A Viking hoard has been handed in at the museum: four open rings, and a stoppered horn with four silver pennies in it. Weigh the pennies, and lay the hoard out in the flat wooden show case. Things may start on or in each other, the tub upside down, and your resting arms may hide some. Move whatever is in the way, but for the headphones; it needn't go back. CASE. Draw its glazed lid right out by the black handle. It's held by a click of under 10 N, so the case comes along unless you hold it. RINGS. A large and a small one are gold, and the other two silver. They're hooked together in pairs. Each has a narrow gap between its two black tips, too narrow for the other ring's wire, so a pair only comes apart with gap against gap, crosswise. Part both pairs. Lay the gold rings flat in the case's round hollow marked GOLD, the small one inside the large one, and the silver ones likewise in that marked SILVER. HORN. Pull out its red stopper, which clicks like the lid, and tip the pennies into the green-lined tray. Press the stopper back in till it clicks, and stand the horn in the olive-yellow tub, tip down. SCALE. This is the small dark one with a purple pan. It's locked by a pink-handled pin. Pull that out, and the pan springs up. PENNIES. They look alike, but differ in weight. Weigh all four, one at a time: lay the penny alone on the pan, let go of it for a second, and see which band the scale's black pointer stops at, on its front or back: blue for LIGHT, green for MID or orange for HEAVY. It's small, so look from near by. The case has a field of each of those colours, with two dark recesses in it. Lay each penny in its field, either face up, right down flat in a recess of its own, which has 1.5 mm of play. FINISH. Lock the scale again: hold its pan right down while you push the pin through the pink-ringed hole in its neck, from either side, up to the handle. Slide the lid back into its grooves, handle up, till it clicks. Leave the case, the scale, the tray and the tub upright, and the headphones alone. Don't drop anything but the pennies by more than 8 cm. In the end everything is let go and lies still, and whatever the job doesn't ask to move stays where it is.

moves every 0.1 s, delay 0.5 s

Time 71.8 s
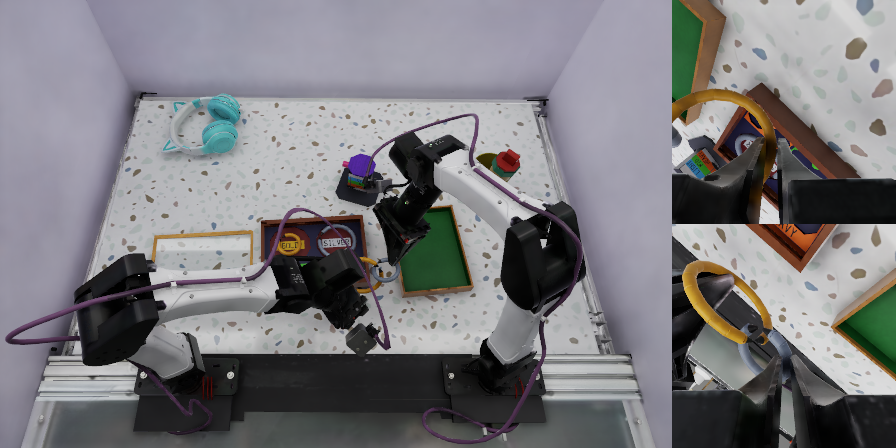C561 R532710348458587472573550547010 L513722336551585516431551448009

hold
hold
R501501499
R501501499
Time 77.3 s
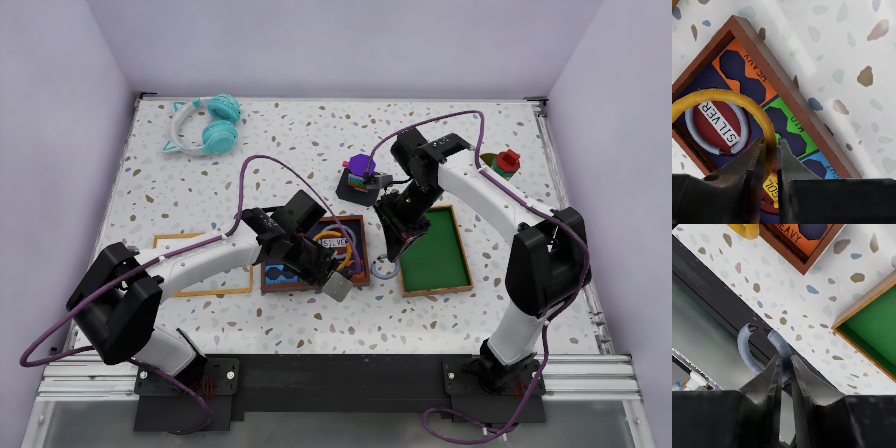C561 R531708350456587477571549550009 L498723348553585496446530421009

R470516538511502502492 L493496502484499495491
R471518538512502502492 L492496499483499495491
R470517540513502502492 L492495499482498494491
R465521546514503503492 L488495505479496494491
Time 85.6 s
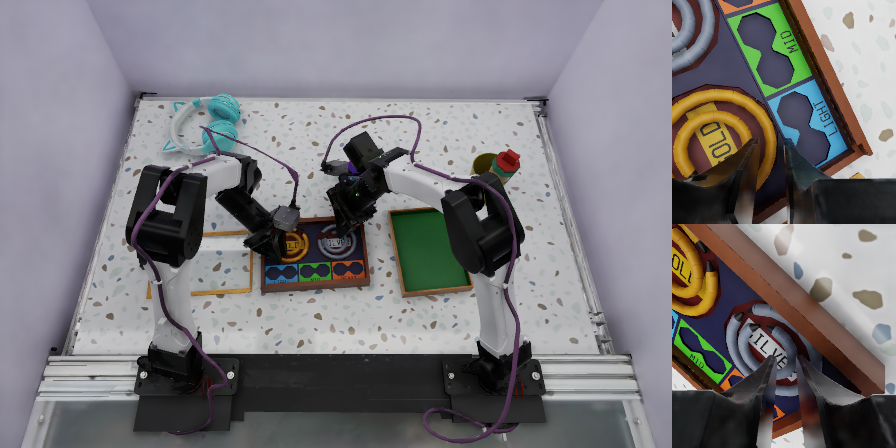C561 R507735377448586498568543559019 L477735358567560457462477410018

R536476512505519494500 L500483499
R543488511504522492500 L500488499
R544493512503524491500 L500490501
R539498509502521492500 L500490502503500500500
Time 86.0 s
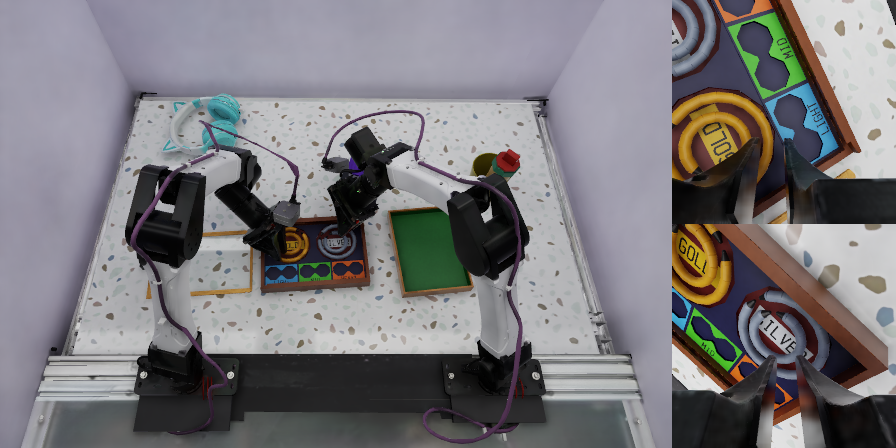C561 R508729376448586498568543559019 L477730359567559456463475411018

R541490515505523493508 L500491502503500500500
R542487517507524493508 L500493502
R537490514506522494505 L500496502
R540488516507523493500
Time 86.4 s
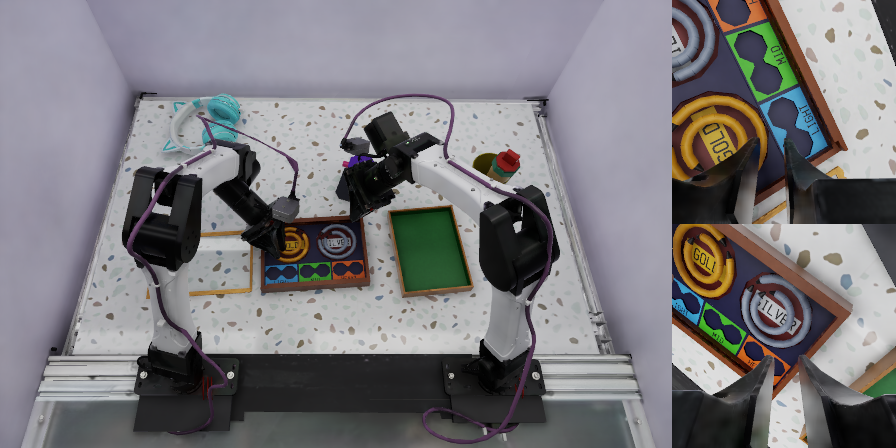C561 R517718379450586512577537552023 L477727358567559455463475411018

R543487517507525493500
R538492516506522494500 L499502500
R542490516507524493508 L499502499
R544489515507525493508 L499502499
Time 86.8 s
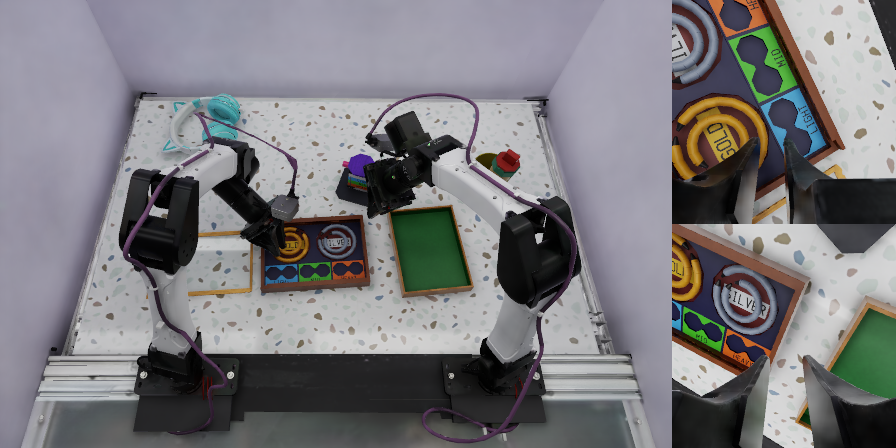C561 R527714380458588523587531538030 L477724359567560457462477410018

R539491514506522493506 L500502499
R543488515507524493500 L500502499
R546488515507525493500 L499502499
R541492512505522494500 L499502500
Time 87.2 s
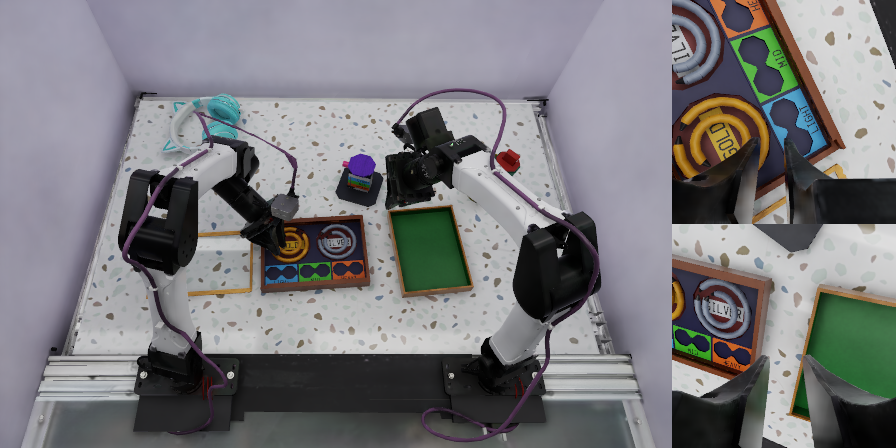C561 R537709383467588535594526524031 L477724359567560457462478410018

R545490512505524493508 L499502500
R547488511505526493508 L499502500
R542491509504523493506 L499502500
R546488510505525493500 L500502500
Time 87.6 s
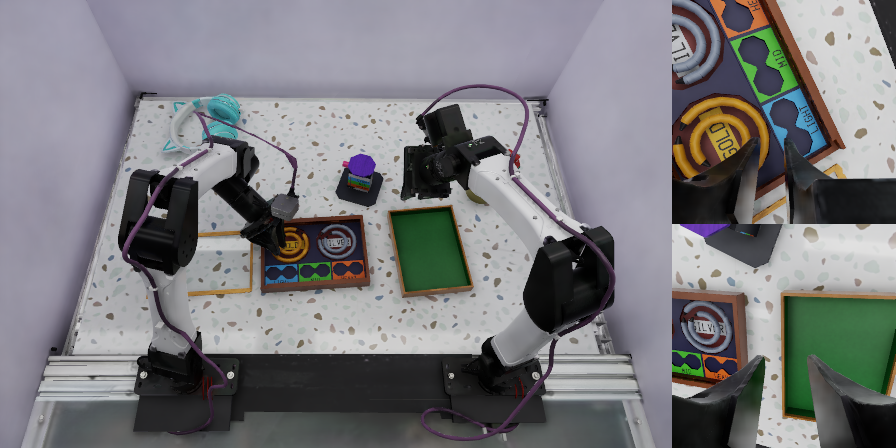C561 R546705386477586545597521509038 L477724359567560457463478410018

R548485511506526492500
R543486510506523493500
R546482511507524493500
R548478512508526492500
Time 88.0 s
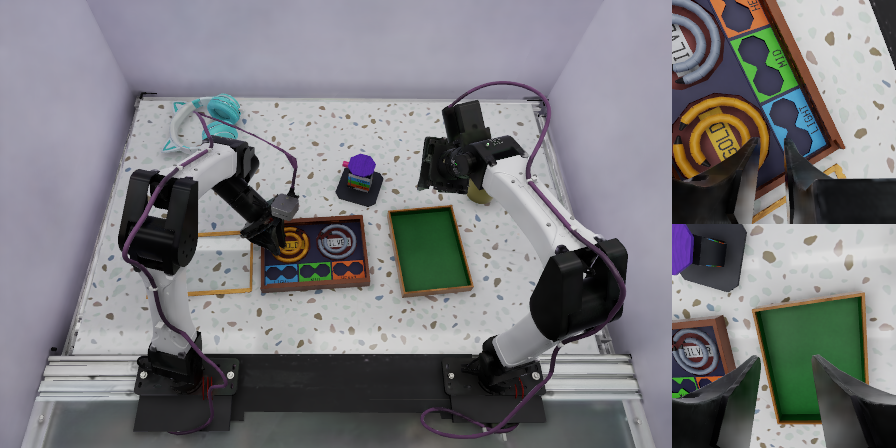C561 R557701389489584553598518492045 L477724359567560457463477410018

R543479512507523493500
R547476513508525493500
R549475512509526493500
R545478510508524493500
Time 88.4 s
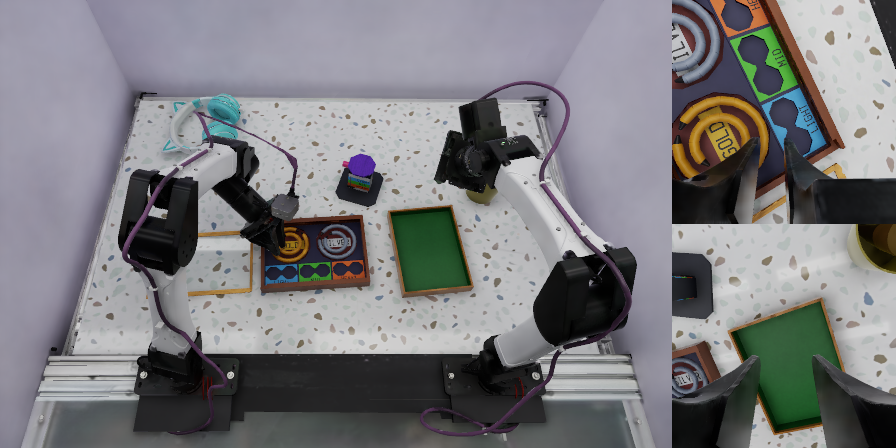C561 R567698390503582557596514475045 L477724359567560457463477410018

R545479510508524493500
R541481510508523493500
R541482511508523493500
R535486509506519493500
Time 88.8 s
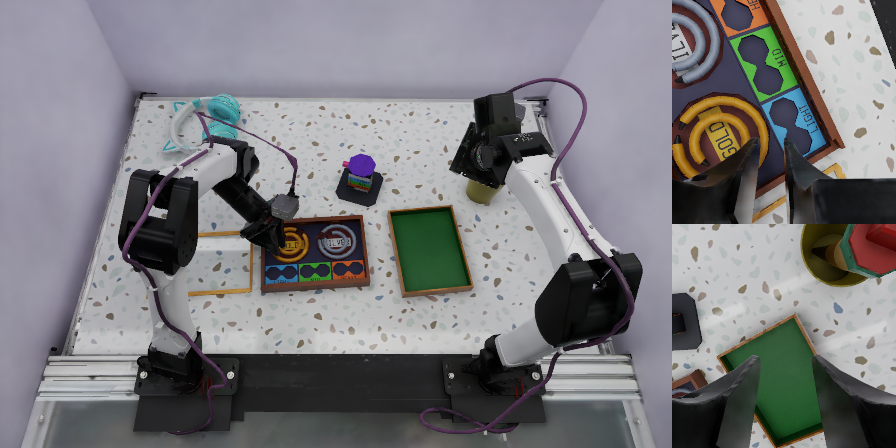C561 R577694393516579559591511460045 L477724359567560457463477410018

R529494511504515494500
R525500512503511495500
R523504513502509496500
R522505515502508497500
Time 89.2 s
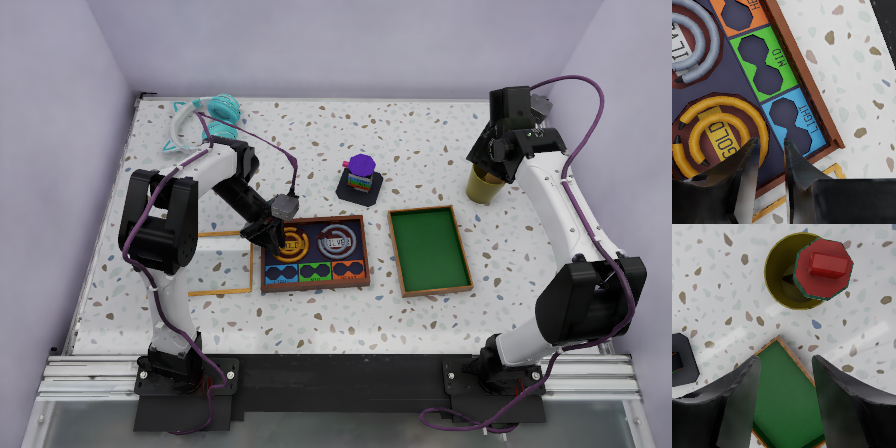C561 R587689395529575560583511446045 L477724359567560457463477410018

R520505515502507497500
R519506516502506497500
R518506516502506497500
R517505515502505497500
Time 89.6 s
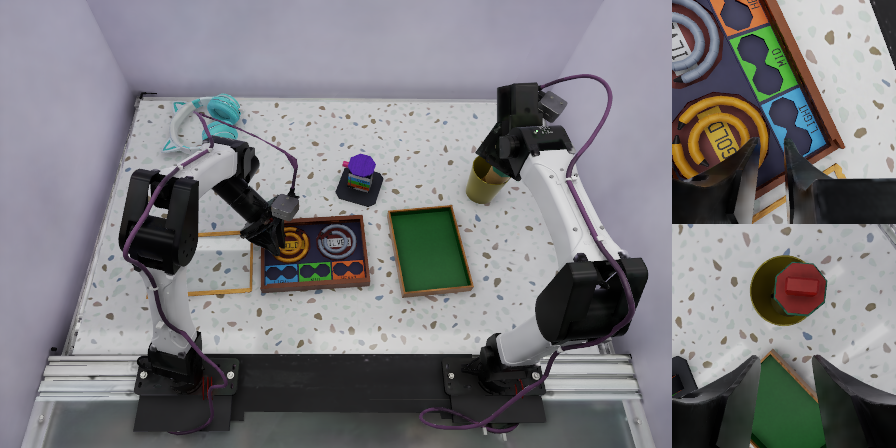C561 R591687395536572559579511439045 L477724359567560457463477410018

R515505513502504497500
R513503511502504497500
R511502510502504497500
R510503508501504497500
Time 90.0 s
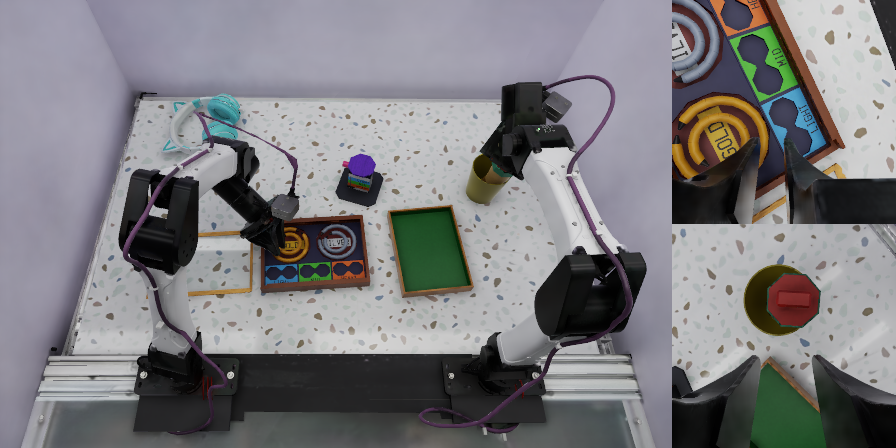C561 R594689397538572558577511437045 L477724359567560457463477410018

R511504508501504497500
R511504508501504497500
R510503507501504497500
R509502504500503497500
